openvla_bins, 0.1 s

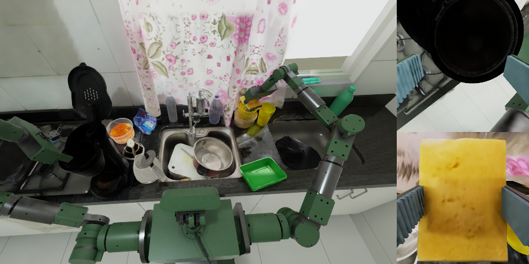R 317 -188 1047, -14 24 96, 94 -29 21, 71. L -501 68 633, -2 36 93, 77 60 -22, 86. Camera 1122, -2 -63 -78

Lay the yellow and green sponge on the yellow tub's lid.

128 128 129 128 128 128 195 128 128 128 128 128 128 255
